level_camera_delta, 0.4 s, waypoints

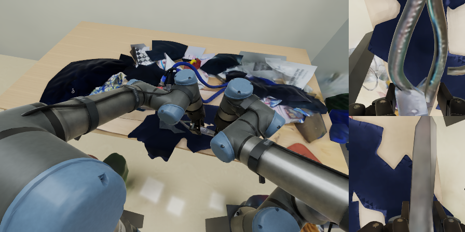R 197 670 342, 0 100 0, -39 0 -92, 28. L 124 679 377, 28 95 -13, 40 0 92, 46. Camera 806, 0 83 55, 100 0 0

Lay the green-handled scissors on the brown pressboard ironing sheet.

R500500500500500500532 L500500500500500500464
